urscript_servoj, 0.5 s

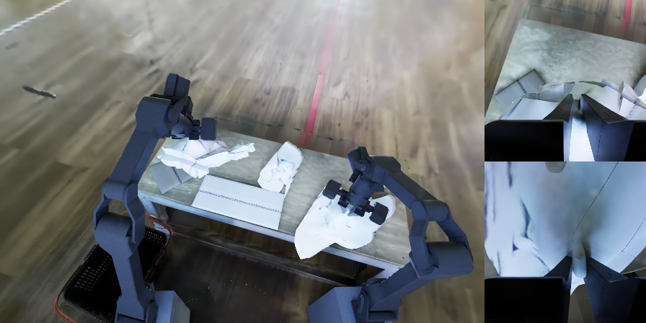R joints 0 94 68 -66 0 36, 277 -308 74, -2 1 -100, -58 -81 1, 7. L joints -14 109 120 -66 -1 -8, 459 195 256, 55 -13 -83, -12 -99 7, 7. Camera -101 67 822, 62 -4 -78, -3 -100 3
servoj([0.0008, 1.6337, 1.1852, -1.1444, -0.0084, 0.6231]) # right
rq_move(234) # right
servoj([-0.2503, 1.9094, 2.0914, -1.1547, -0.0096, -0.1427]) # left
rq_move(236) # left

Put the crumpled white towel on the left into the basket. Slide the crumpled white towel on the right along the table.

servoj([0.0041, 1.6226, 1.1673, -1.1362, -0.0096, 0.6231]) # right
rq_move(149) # right
servoj([0.0545, 1.6915, 1.9016, -1.3874, -0.0051, -0.3386]) # left
rq_move(255) # left
